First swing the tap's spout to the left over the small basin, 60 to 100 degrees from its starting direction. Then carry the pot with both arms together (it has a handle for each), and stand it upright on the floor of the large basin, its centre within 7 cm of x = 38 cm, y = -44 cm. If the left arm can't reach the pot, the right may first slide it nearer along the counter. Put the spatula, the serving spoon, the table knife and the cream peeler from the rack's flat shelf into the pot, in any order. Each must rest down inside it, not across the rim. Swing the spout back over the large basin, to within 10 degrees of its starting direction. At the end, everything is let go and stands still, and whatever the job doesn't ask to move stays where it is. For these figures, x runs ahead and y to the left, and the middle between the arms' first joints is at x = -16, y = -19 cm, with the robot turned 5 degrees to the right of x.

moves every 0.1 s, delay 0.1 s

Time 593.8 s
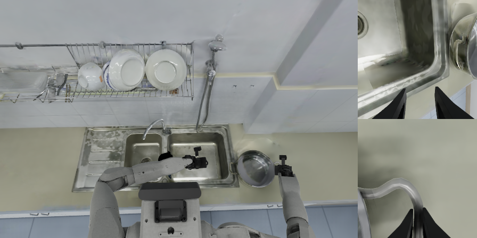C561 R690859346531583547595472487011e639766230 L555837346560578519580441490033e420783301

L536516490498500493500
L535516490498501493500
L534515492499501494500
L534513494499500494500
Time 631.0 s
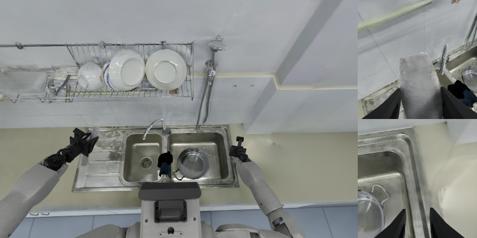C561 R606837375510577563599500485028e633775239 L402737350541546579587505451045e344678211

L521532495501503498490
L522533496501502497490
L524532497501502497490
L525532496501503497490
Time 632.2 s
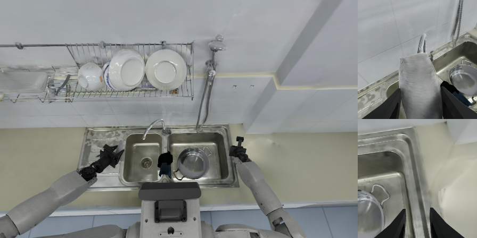C561 R606837375510577563599500485028e633775239 L428775348551540576582503443045e338706231

L529527500500506504490
L531525500500506504490
L532526500500506504490
L531524501500506504490
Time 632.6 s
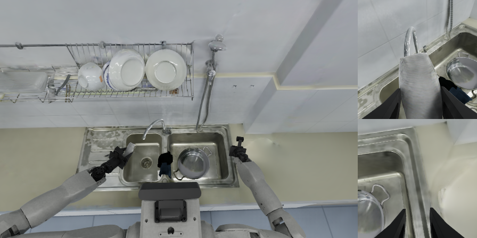C561 R606837375510577563599500485028e633775239 L439785348554543572577510437045e339718238

L532524501500506504490
L533523502500506504490
L533522502500506503490
L534521502500507503490
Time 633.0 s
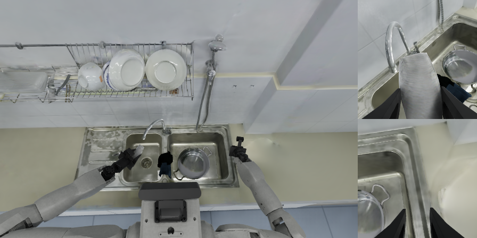C561 R606837375510577563599500485028e633775239 L450794349557547567571514431045e342732245

L534520502500507504490
L534519503501506504490e517540515
L535518503501506504490e519540514
L536520503501506504490
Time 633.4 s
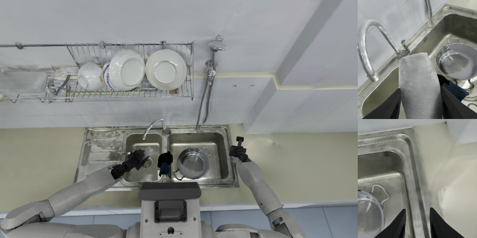C561 R606837375510577563599500485028e633775239 L460801351559550563564519426045e347743251

L536526498498506504490
L536521500499507503490
L535518504501507504490
L533515507502506504490
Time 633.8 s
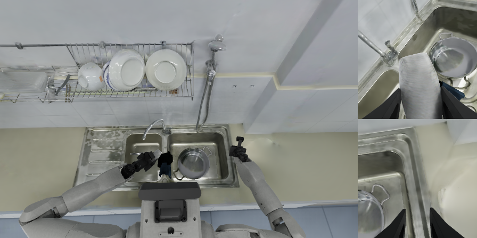C561 R606837375510577563599500485028e633775239 L474813350561556556555522419045e355757258

L535514506502506503490
L535517505501506504490
L534518504500506504490
L535516505501506504490e527525517
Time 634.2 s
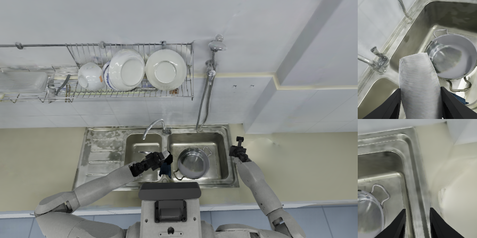C561 R606837375510577563599500485028e633775239 L484820351561559553548525416045e362765264

L535515506502506504490e528524517
L535517505501506504490
L535518502500506504490
L534516505501506504490
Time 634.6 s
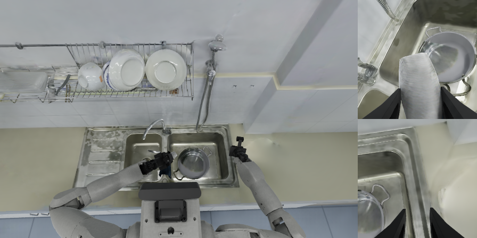C561 R606837375510577563599500485028e633775239 L496829352561564547539528412045e372773271

L532513507502506504490
L523506506501504502490
L519505504501503501490e516509508
L516507503501503502490
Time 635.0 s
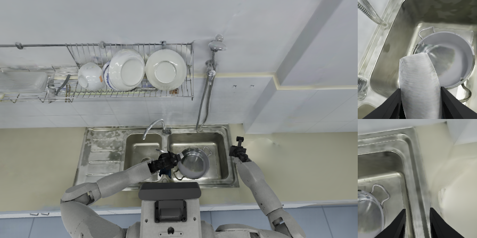C561 R606837375510577563599500485028e633775239 L506834354561566544531530410045e380777277

L515509503500502503490
L516505501
L514503501501502501490
L511502503
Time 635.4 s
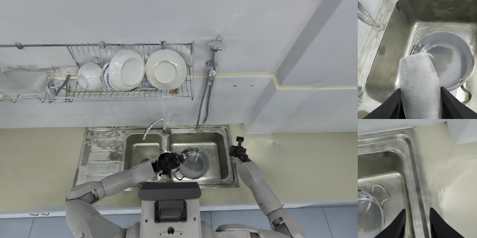C561 R606837375510577563599500485028e633775239 L510838354560568542528531409045e384780280

L508502503501502501490
L508502502
L510501502501502501490
L510501502
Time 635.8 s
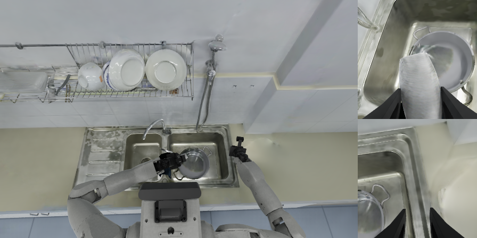C561 R606837375510577563599500485028e633775239 L512840355560569541526532409045e386780281

L507499502
L504498502
L502498502
L502498501
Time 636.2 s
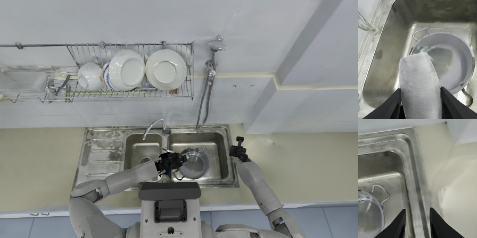C561 R606837375510577563599500485028e633775239 L514840355560569541525532409045e388781282

L502498500
L502499500
hold
hold
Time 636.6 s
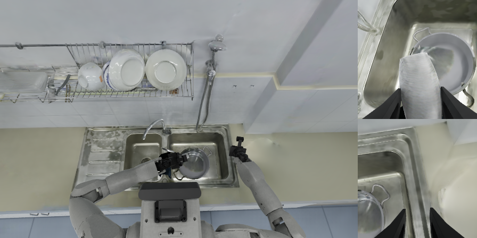C561 R606837375510577563599500485028e633775239 L514840356560568541525532409045e388781282

hold
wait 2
L512508501500503503490
L524517502500505505490
L534518503500506504490
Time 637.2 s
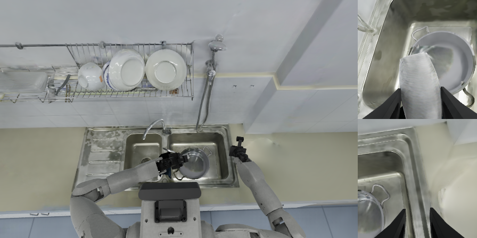C561 R606837375510577563599500485028e633775239 L516843356559571539522533408045e391781284

L535518503501506503490
L531521503501506504490
L528524503500506505490
L525525503500507505490
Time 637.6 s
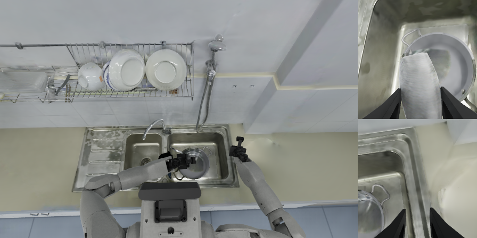C561 R606837375510577563599500485028e633775239 L528852356557575534512534407045e403784291

L524526504501507505490
L522527504501506505490e532507507
L518530502501506506490e530507504
L515534498501506506490
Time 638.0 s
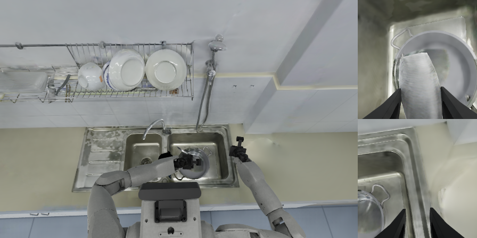C561 R606837375510577563599500485028e633775239 L536863358554579530500535407044e414786296

L512535497501506506490
L508536497500506506490
L505535500501506506490
L503533502501506506490
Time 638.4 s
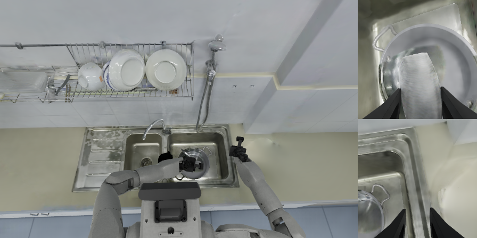C561 R606837375510577563599500485028e633775239 L539878356549584525488535407044e425788297

L503533502501506506490e527510493
L503535501501506506490e529512489
L504535499501504505490
L502540490499504505490
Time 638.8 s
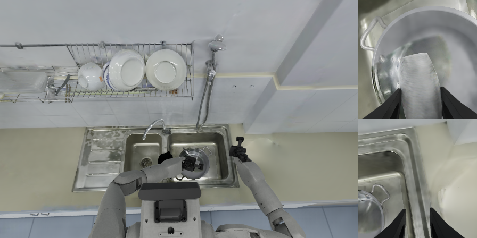C561 R606837375510577563599500485028e633775239 L539890360543587524477537410044e435790297

L503540490499504504490
L503529496500503503490e528510486
L503528497e530510483
L503534495499501500490
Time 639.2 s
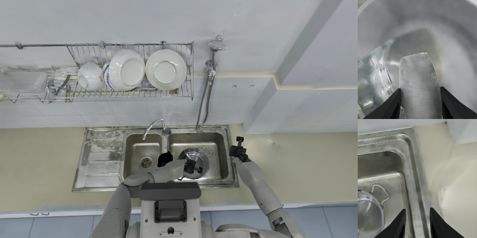C561 R606837375510577563599500485028e633775239 L539905359540589522470535411044e450793293

L502541492
L503540492499501502490
L506522494500500501514
L508509495500500500513e525499491
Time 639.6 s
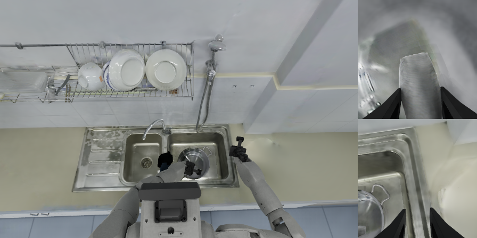C561 R606837375510577563599500485028e633775239 L538919358537590521468534411044e464794289

L506502495500501499512
L501501497
L497502499
L495503500
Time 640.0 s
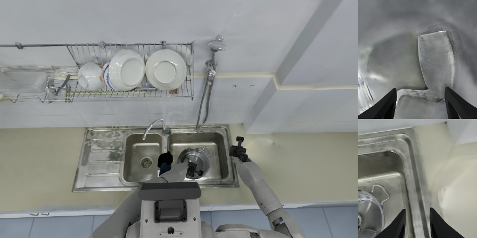C561 R606837375510577563599500485028e633775239 L541918357539590521467535412055e469793288

L496502499
L498476499499498499500
L497452500499496497500
L497435500498494494500e412505512
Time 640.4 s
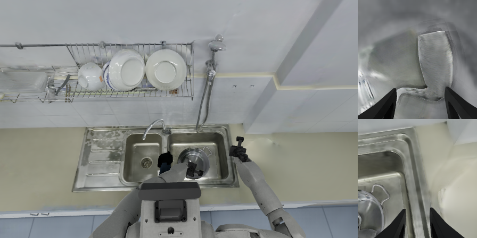C561 R606837375510577563599500485028e633775239 L541916356539590521468534412055e464794288

L493443503498494495500e430502508
L492433506498492493500e431500505
L492427505498489491500e434500499
L492425503497487488500e439501493
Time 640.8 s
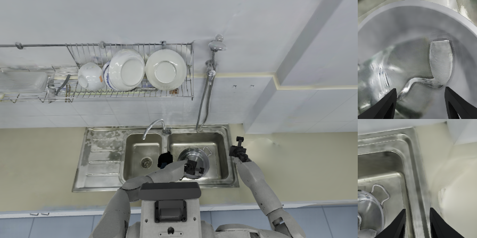C561 R606837375510577563599500485028e633775239 L541898357543587522478534409055e442795290

L490426500496486486500e445502487
L487434495495486487500e452503482
L480446490495487489500
L475452490495488489500
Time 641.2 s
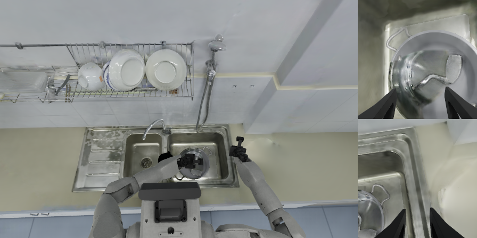C561 R606837375510577563599500485028e633775239 L538867360554579529503533406055e422795286

L467455490497491492500
L460456493499492496500
L454460493500493498500
L452461494500494498500
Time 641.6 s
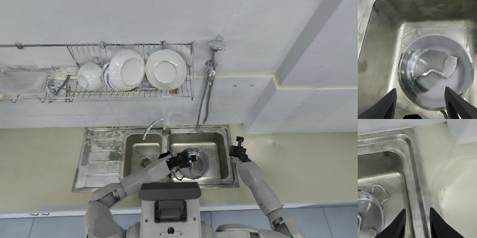C561 R606837375510577563599500485028e633775239 L524845358557574536520530407055e404793276

L449466492500495498500
L448468492500495498500e457488473
L447468492499494498496e459487471
L449470490499494498500
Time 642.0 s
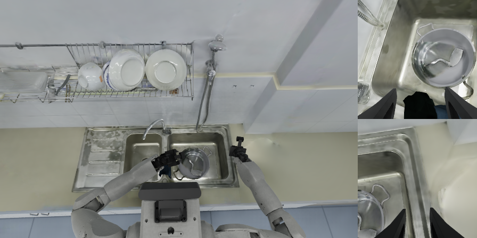C561 R606837375510577563599500485028e633775239 L503829357557571542529531409054e387788268

L451470488499495498500
L450469489499495498500
L448467492499495498500
L448468492500495499500
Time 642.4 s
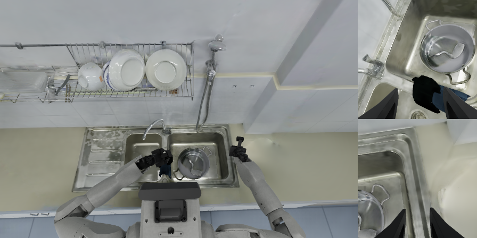C561 R606837375510577563599500485028e633775239 L484815354556569545537528411052e372779257

L449469491500495499500
L450469489499495498500
L450469490499495498489
L449470491499495498489
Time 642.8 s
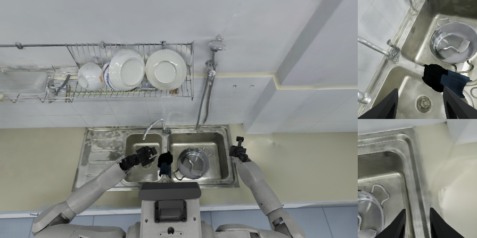C561 R606837375510577563599500485028e633775239 L464800352555566551545528415046e358765248

L450470490499495498495
L449469489499494499500
L466481490499497500500e477455482
L482492492e488474489
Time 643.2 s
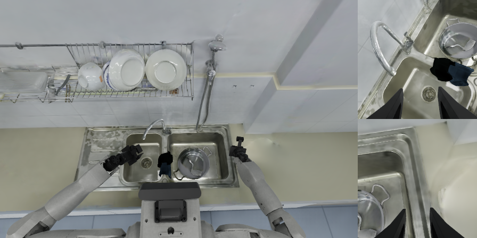C561 R606837375510577563599500485028e633775239 L448788351553565555551527419040e348749241

L496503493
L504507493
L504502496
L503501497
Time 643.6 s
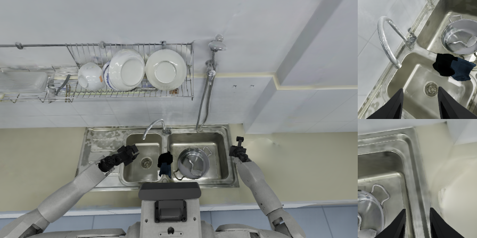C561 R606837375510577563599500485028e633775239 L446788350552566555551528419040e346744239

L503501498
hold
hold
hold
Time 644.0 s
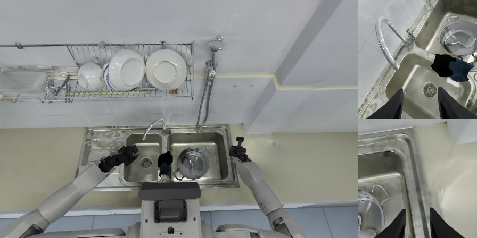C561 R606837375510577563599500485028e633775239 L446788349552565554551527418040e346744239

hold
L487490500500498499500
L481484500500497499500
L474484499501497501500
L476488498
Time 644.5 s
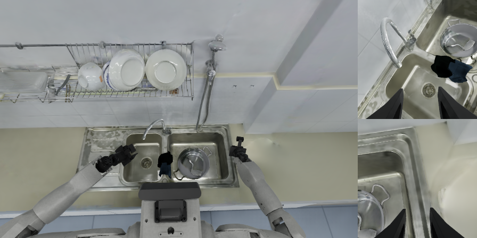C561 R606837375510577563599500485028e633775239 L443783349553564556554525420040e343736238

L483492496499499501500
L485494497
L488491498
L487491499500499501500
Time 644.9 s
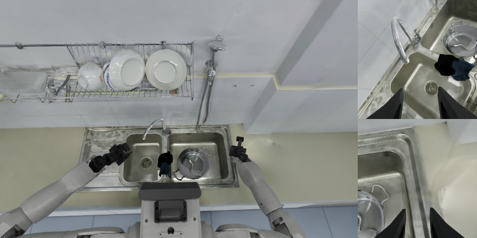C561 R606837375510577563599500485028e633775239 L437779348553563557556525421040e339718238

L486489501500498501500
L485487501
L482483501500498501500
L483479505502498501500
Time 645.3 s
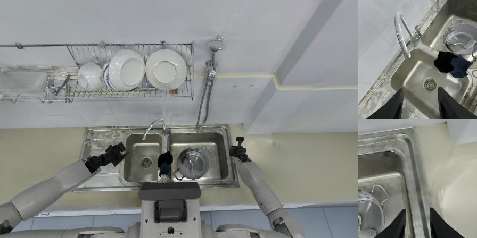C561 R606837375510577563599500485028e633775239 L432777347552564556558522421040e339698241

L479473506503497501500
L480475505502497500500
L473468505501496500500
L478469507502496500500
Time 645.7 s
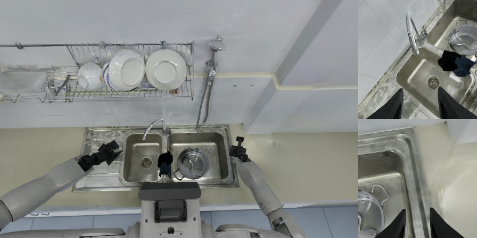C561 R606837375510577563599500485028e633775239 L425769347551563559562521424040e341681240

L473464509502494501500
L481472507501495500500
L474465507500493499500
L470452510500491498500
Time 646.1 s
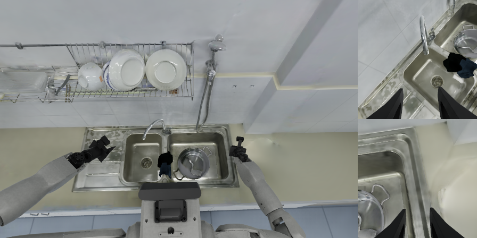C561 R606837375510577563599500485028e633775239 L417758348547562562567520429040e345667234

L462442514501489499500
L463437517502489500500
L465440515501490499500
L467442514500490498500
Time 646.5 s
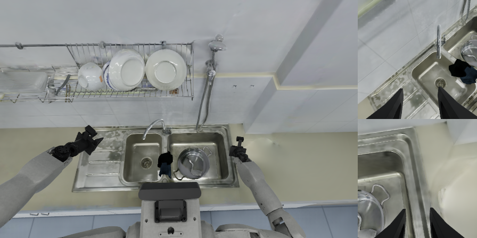C561 R606837375510577563599500485028e633775239 L404735353541561568578514440040e351655224

L468441515500489498500
L469439515501489499500
L469441514500490499500
L468443517499489498500
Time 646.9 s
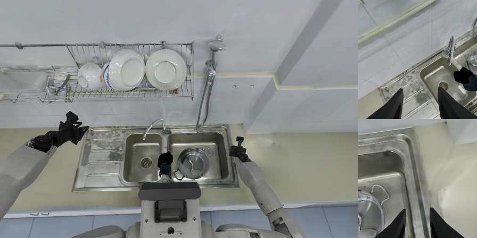C561 R606837375510577563599500485028e633775239 L393717357534561571586510450040e355649218

L467444521500487497500e503496498
L468451528499485498500e500498510
L468457534499484498500
L476472536498485497500
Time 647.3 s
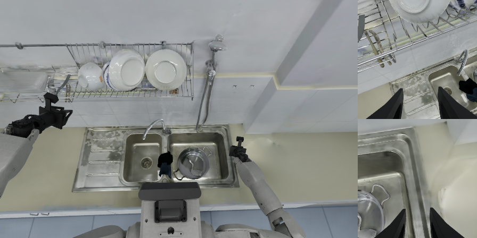C561 R606837375510577563599500485028e633775239 L381694366522561576594507467040e357646218

L479493533496486498500
L482499532496488499500
L485502533496487498500e498503535
L485503535495485499500e499503539
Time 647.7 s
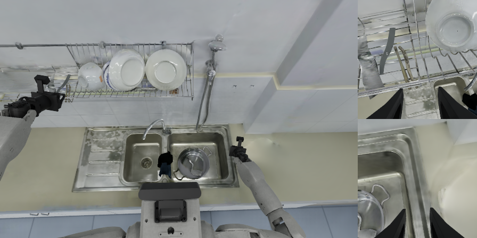C561 R606837375510577563599500485028e633775239 L374687380509563578599503486040e358644230

L490505528496489498500
L491518525493487499500
L492520525492485500500e505499537
L498514520494489501500e499508531
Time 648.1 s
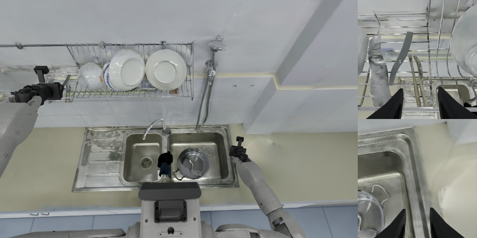C561 R606837375510577563599500485028e633775239 L369690391496567574600500505040e358644242

L500515516496494499500
L494522511495497499500
L494519509496498500500
L497512508e493515512
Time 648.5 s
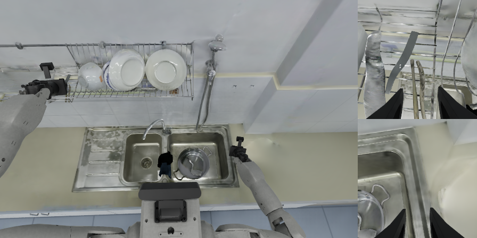C561 R606837375510577563599500485028e633775239 L369695397491571569599501513040e358646252

L500506507499500499500e492516509
L496508505
L495508505498499500500
L497508505
